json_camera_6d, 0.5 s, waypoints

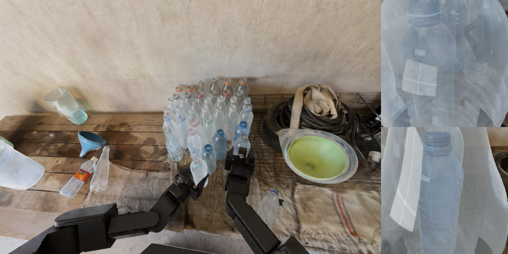R 208 92 625, 31 -66 69, 95 15 -29, 55. L 41 176 597, 67 -53 51, 74 48 -47, 55. Camera 704, -13 -62 -78
{"right": {"position": [0.208, 0.092, 0.625], "rotation": [-0.085, -0.737, -0.670, 0.946, 0.150, -0.286], "gripper": 0.055}, "left": {"position": [0.041, 0.176, 0.597], "rotation": [-0.002, -0.696, -0.718, 0.739, 0.483, -0.470], "gripper": 0.055}}

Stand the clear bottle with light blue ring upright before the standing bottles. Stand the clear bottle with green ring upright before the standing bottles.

{"right": {"position": [0.208, 0.103, 0.640], "rotation": [-0.075, -0.746, -0.662, 0.945, 0.158, -0.285], "gripper": 0.047}, "left": {"position": [0.048, 0.188, 0.607], "rotation": [-0.002, -0.707, -0.707, 0.736, 0.478, -0.479], "gripper": 0.048}}
